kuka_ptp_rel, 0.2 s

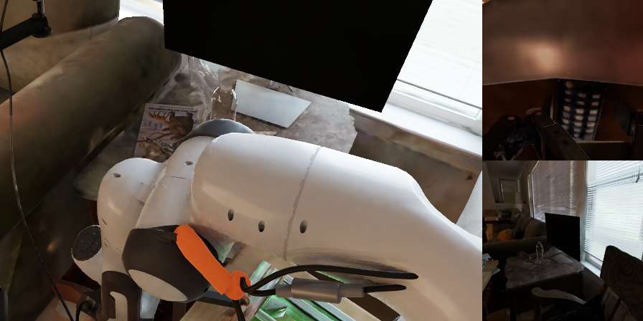R joints 101 97 -13 -76 -7 159 106, 492 -53 -194, -15 -28 -95, 99 4 -17, 60. Camera 118 309 875, 32 -60 -73, -82 -56 10

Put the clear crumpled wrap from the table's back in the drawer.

PTP_REL {A1 -0.28, A2 -0.11, A3 0.18, A4 -0.10, A5 -0.11, A6 0.10, A7 -0.10}
GRIP(60.1)
